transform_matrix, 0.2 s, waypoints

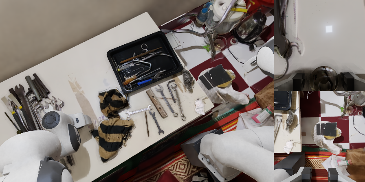R 219 -573 297, -1 1 -100, -6 -100 0, 23. L 427 233 11, 0 0 -100, -17 -99 0, 50. Camera 170 18 1015, 26 -15 -95, -50 -87 0
right matrix: 0.998 -0.057 -0.014 0.219 -0.056 -0.998 0.005 -0.573 -0.015 -0.004 -1.000 0.297; gripper: 0.023
left matrix: 0.986 -0.169 0.000 0.427 -0.169 -0.986 0.001 0.233 -0.001 -0.001 -1.000 0.011; gripper: 0.050

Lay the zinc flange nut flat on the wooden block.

right matrix: 0.998 -0.058 -0.016 0.219 -0.058 -0.998 0.004 -0.573 -0.016 -0.003 -1.000 0.298
left matrix: 0.986 -0.170 0.001 0.426 -0.170 -0.986 0.001 0.233 0.001 -0.001 -1.000 0.014
